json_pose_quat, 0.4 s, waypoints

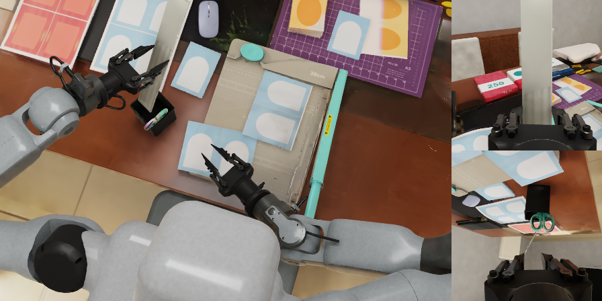R 307 72 266, 49 79 -37, -87 48 -11, 30. L 467 245 345, 80 -44 -40, -48 -88 0, 50. Camera 35 -58 1589, 21 7 -97, 31 -95 0
{"right": {"position": [0.307, 0.072, 0.266], "rotation": [0.505, -0.448, 0.697, 0.243], "gripper": 0.030}, "left": {"position": [0.467, 0.245, 0.345], "rotation": [0.135, 0.812, -0.207, 0.529], "gripper": 0.050}}

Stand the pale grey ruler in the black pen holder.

{"left": {"position": [0.477, 0.242, 0.261], "rotation": [0.128, 0.837, -0.214, 0.487], "gripper": 0.008}}
